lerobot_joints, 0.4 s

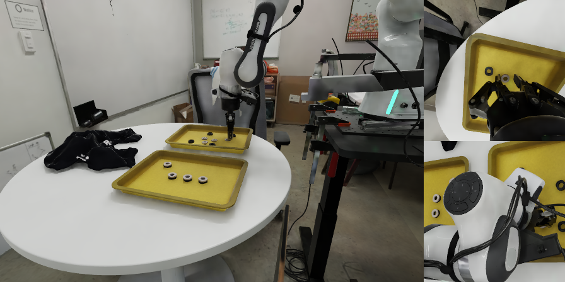R joints 1 46 -2 -122 6 167 -16, 531 -18 25, -1 0 -100, -18 98 0, 39. Camera 403 872 342, 21 -91 -36, -97 -22 -1
{"j1.pos": 1.0, "j2.pos": 46.0, "j3.pos": -2.2, "j4.pos": -121.7, "j5.pos": 6.0, "j6.pos": 167.1, "j7.pos": -15.9, "grip.pos": 46}

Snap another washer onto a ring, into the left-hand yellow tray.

{"j1.pos": 1.0, "j2.pos": 48.4, "j3.pos": -2.0, "j4.pos": -119.6, "j5.pos": 6.3, "j6.pos": 168.4, "j7.pos": -15.6, "grip.pos": 46}
